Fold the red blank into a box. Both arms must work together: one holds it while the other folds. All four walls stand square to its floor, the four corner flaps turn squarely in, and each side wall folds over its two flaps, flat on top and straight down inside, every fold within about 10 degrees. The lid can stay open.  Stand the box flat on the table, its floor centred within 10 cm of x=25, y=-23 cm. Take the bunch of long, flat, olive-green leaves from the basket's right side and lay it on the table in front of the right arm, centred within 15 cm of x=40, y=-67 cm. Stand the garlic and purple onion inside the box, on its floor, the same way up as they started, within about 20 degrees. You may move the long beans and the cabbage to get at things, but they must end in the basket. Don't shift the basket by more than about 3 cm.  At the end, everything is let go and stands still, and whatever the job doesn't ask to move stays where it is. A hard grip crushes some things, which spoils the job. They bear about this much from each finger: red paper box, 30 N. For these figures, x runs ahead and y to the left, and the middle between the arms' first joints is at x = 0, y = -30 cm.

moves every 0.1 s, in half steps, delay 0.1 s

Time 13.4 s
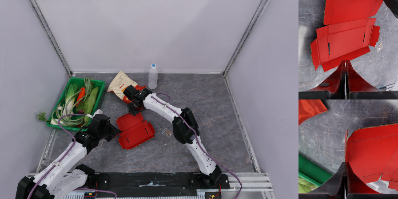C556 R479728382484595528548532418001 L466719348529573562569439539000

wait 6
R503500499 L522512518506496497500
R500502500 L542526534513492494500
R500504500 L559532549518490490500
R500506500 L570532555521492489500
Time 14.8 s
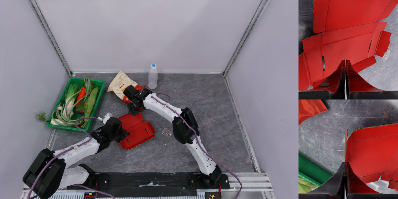C556 R478728382484595528548533418001 L476735352528573562568439541000

R502516501 L532522524511500497500
R503516499 L528522516510500499500
R503516499 L521508515510500499500
R504516500 L517504515511500497500
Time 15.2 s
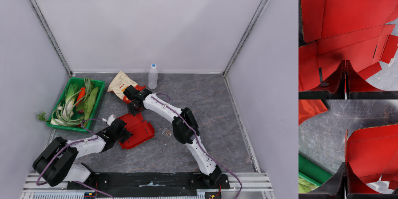C556 R478729383484594528548533418001 L480742353528574561568440541000

R503518502 L516502516512498495500
R503516502 L512500514512498495500
R502514501 L510504511508498498500
R502512501 L509502505507500500500
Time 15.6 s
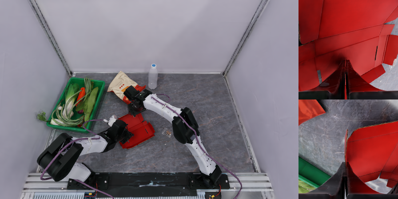C556 R479730383484595528548532418001 L481744354529573562567438541000

R502514501 L504508500
R503514499 L502514497502500504500
R504512498 L499520495
R504510498 L500520493499500506500
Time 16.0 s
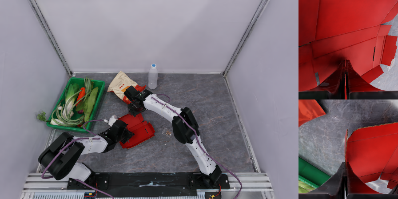C556 R479731383483594528547533418001 L481744355530571564566436540000

R505508499 L496520491498502508500
R505508499 L495520488497502510500
R505506499 L494518487497502510500
R505506499 L494518487497502510500
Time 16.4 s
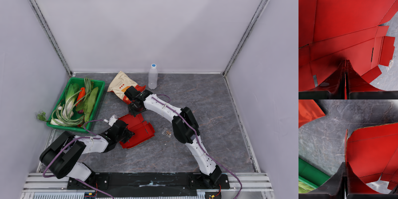C556 R479731383483594528547533418001 L482744356530570564565436540000

R505504499 L494518487497502510500
R505504499 L494518487497502510500
R505504499 L494518487496502507500
R504502498 L494516487496502507500
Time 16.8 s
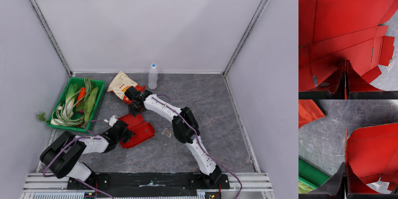C556 R479732383483594528547533418001 L482744356529570565566436539000

R505502499 L493516489494502506500
R504502498 L493518489494502506500
R504502498 L491518488494502506500
R504502498 L491516488494502506500
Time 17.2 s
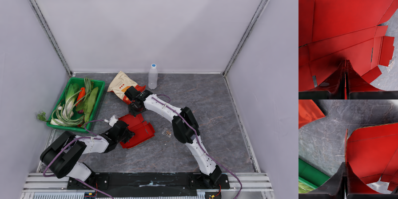C556 R479732383483594528547533418001 L482744356529570566566436539000

R504502498 L492516486494502506500
R504502498 L492518486494502506500
R504502498 L492518486494502506500
R504502498 L492516486494502506500
R504502498 L491516488494502506500
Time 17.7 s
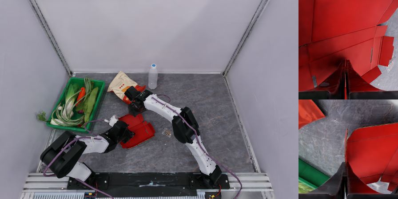C556 R479732383483594528547533418001 L482744356529569566566436539000

R512506491496500495524 L491516488493502508500
R519510483492500490524 L491516488493502508500
R514470480495500497520 L491516488493502508500
R496420486502498508500 L491516488494502506500
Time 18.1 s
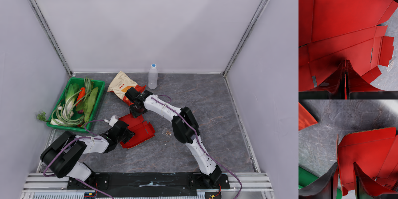C556 R482733382488596527548529417023 L482744356529569566566436539000

R478412498511490516500 L493514489494502506500
R462410510518480520500 L491514488494502506500
R465422516525470524500 L491516488494502506500
R473438519529462526500 L491516488493502508500
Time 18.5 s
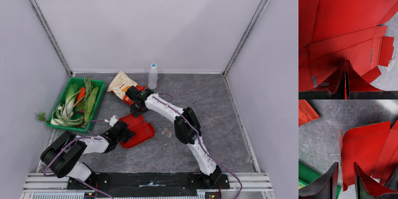C556 R483728381487595528551530420024 L482744356529569566566435539000

R484444519532456528500 L491516488493502508500
R490442522533454531500 L491516488494502506500
R485440529535452535500 L491516488494502506500
R484440535537452536500 L491516488494502506500
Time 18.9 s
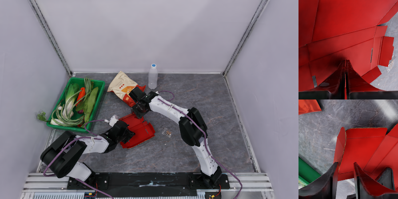C556 R486727380480592532564537433024 L482744356529569566566435539000

R481440533537450536500 L491516488493502508500
R478440529538450539500 L491516488493502508500
R478438529538448539500 L491516488493502508500
R479436527538448539500 L491516488494502506500
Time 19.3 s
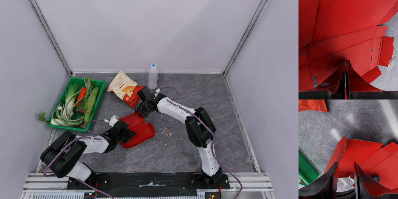C556 R490727381468588536573547450024 L482744356529569566566435539000

R475432530542448539500 L491514488494502506500
R475430530544446540500 L491514488494502506500
R474436524547444539500 L491516488493502508500
R472438523547442539500 L491516488493502508500
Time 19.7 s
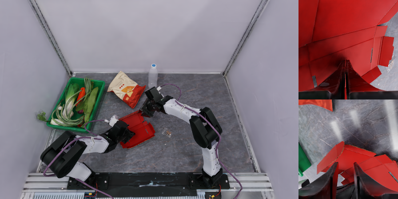C556 R493727383455581537577556471024 L482744356529569566566435539000

R473444519547442539500 L491516488494502506500
R472448516547440539500 L491516488494502506500
R473450514547440539500 L491516488494502506500
R474448513548438540500 L491516488493502508500
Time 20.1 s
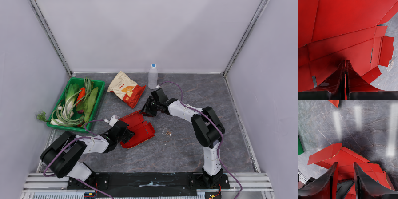C556 R495729383441573535576564494024 L482744356529569566566435539000

R475450511549438538500 L491516488493502508500
R477458507548438537500 L491516488493502508500
R480466507546438536500 L491516488494502506500
R482476503544438535500 L491514488494502506500
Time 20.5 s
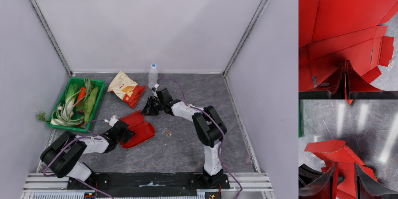C556 R496728384428562530569570521024 L482744356529569566566435539000

R486488501542438534505 L491514488494502506500
R489496498540438531505 L491516488493502508500
R491496495540438531505 L491516488493502508500
R490492497539440532500 L491516488494502506500
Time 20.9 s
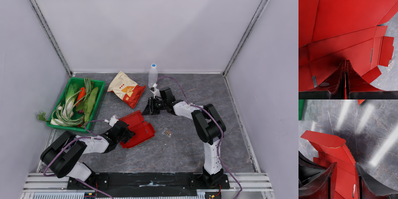C556 R497730384418554520556570544028 L482744356529569566566435539000

R487482499535450532500 L491516488494502506500
R483474509529460529500 L491516488494502506500
R483468518526470527500 L491516488493502508500
R482466527524476526500 L491516488493502508500
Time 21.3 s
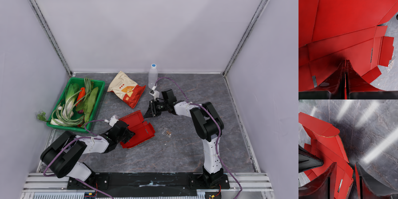C556 R498734382413549510545568558028 L482744356529569566566435539000

R485470529520478526500 L491516488493502508500
R485468526518480525500 L491516488494502506500
R484466523516484524500 L491514488494502506500
R483464518515484523500 L491516488494502506500
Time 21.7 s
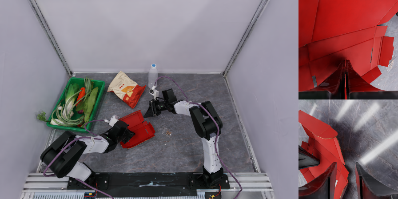C556 R499735383412547508541567562028 L482744356529569566566435539000

R481462517513486522500 L491516488493502508500
R481462517513486522500 L491516488493502508500
R481462517513486522500 L491516488493502508500
R483466513512488519500 L491516488494502506500
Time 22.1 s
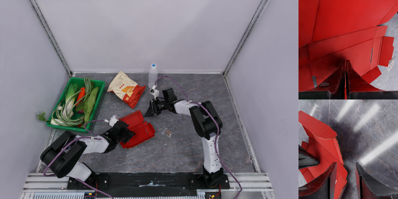C556 R498734384411545507539567563028 L482744356529569566566435539000

R485472505510488515500 L491514488494502506500
R491482499506492510500 L491514488494502506500
R495490497502494508500 L491516488493502508500
R499496497 L491516488493502508500
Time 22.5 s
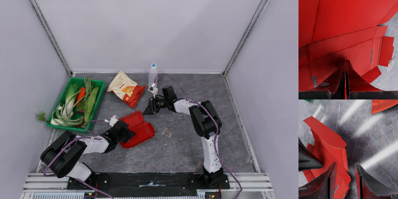C556 R496730386408539505532566568028 L482744356529569566566435539000

L491516488494502506500
R502506497 L491516488494502506500
R501506498 L491516488494502506500
R501506498 L491516488493502508500
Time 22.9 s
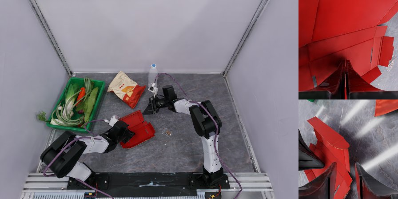C556 R496730386407537504529566569028 L482744356529569566566435539000

R501506498 L491516488493502508500
R501504498 L491516488493502508500
R501504498 L491516488494502506500
R501504498 L491516488494502506500
R503504499 L491514488494502506500
R503504499 L491516488493502508500
R505516496504498509500 L491516488493502508500
R504528493511494521500 L491516488493502508500
R500534488509494519500 L491516488494502506500
R494528487505496515500 L491514488494502506500
R481504489506496510500 L491514488494502506500
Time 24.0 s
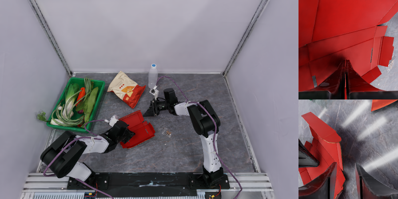C556 R497735385405532504526567570028 L482744356529569566566435539000

R476486490507496509500 L491516488493502508500
R478486487506496506500 L491516488493502508500
R476492481502494504500 L491516488494502506500
R476496479 L491514488494502506500
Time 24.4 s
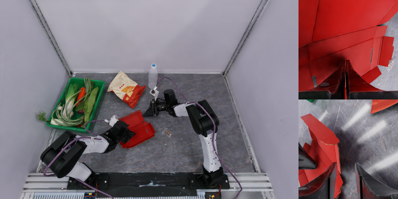C556 R496735385405529505524566571028 L482744356529569566566435539000

R481498482 L491516488494502506500
R480500479 L491516488493502508500
R480502479 L491516488493502508500
R483502478 L491516488493502508500
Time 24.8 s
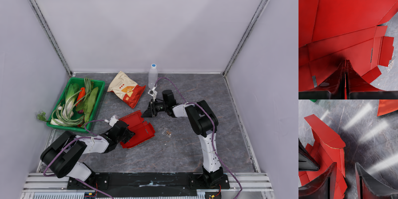C556 R494735384404528504522566572028 L482744356529569566566435539000

R487502483 L491516488494502506500
R490500489 L491514488494502506500
R492500493 L491514488494502506500
R494500494 L491516488493502508500
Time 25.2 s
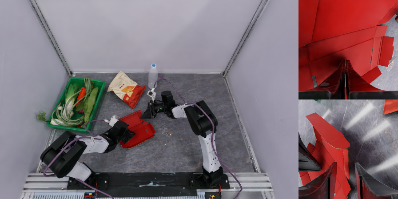C556 R492735382404528503522566572028 L482744356529569566566435539000

R494500494 L491516488493502508500
R494500494 L491516488494502506500
R495496497 L491516488494502506500
R497494498 L491516488494502506500
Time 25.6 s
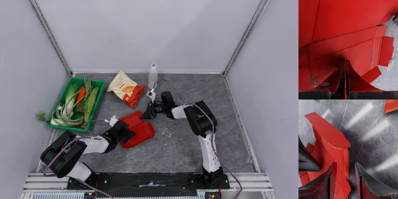C556 R492736381404529503522566572028 L482744356529569566566435539000

R500494500 L491516488493502508500
R502494501 L491516488493502508500
R499494502 L491516488493502508500
R499492502 L491516488494502506500
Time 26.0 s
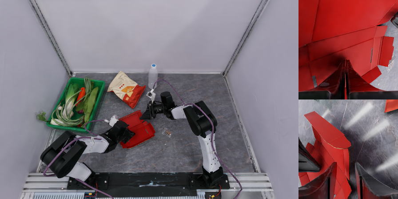C556 R492736381404529503522566572028 L482744356529569566566435539000

R499492502 L491514488494502506500
R499492502502498501493 L491516488494502506500
R499492502502498501493 L491516488493502508500
R499492502502498501494 L491516488493502508500
R499494502 L491516488493502508500
R499494502 L491516488494502506500
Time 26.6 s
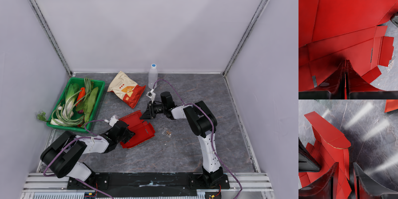C556 R492736381404529503522566572022 L482744356529569566566435539000

R499494502 L491514488494502506500
R499492502502498501492 L491514488494502506500
R499492502502498501492 L491516488493502508500
R499490502502498501487 L491516488493502508500
R499490502503498502492 L491516488494502506500
R504504500498502496488 L491516488494502506500
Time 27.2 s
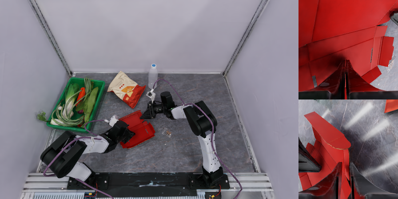C556 R492736381404529503522566572009 L482744356529569566566435539000

R510522499491506488494 L491516488494502506500
R512518500489512479500 L491516488493502508500
R512514500487516471500 L489516487493502508500
R513510498486516464500 L490514489494502506500
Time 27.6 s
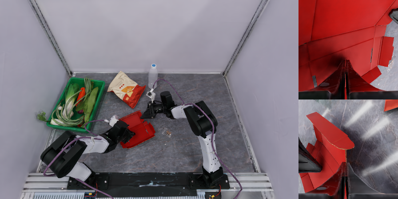C556 R492736381405532504526567569002 L482744356530569566566435538000

R511506497487516462500 L490514489494500506500
R513506494487516462499 L490514489494500506500
R514508492487516462499 L490514489494500506500
R516510493487514460499 L490514489494500506500
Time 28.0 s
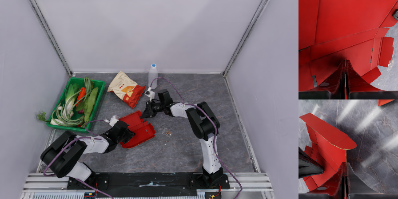C556 R492734381411546508540566564001 L483744356530569566566435538000

R517512491487514460499 L490514489494500506500
R517514491487512460499 L490514489494500506500
R519512491488512458499 L490514489494500506500
R521512489488510458499 L490514489494500506500
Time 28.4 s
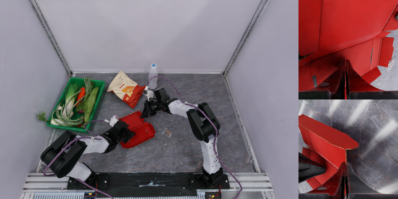C556 R492734380420559509553562558001 L483744356530569566566435538000

R522514487489510456499 L490514489494500506500
R521514489490508457499 L490514489494500506500
R521516492490508457499 L490514489494500506500
R519516495490508457499 L490514489494500506500
